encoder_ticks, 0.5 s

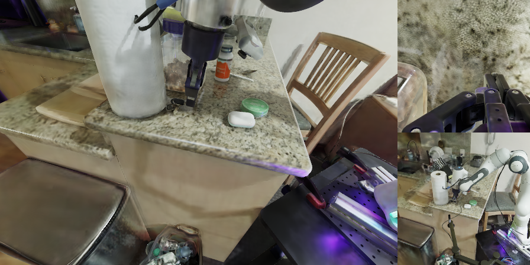R joints 29 8 17 -125 -7 141 -6, 417 413 27, 13 7 -99, -82 57 -7, 6. Camera 102 574 238, 64 -38 -66, -47 -88 6
2379,2140,2236,622,1965,3657,1981,6

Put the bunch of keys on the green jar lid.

2366,1985,2221,562,2062,3558,1886,0
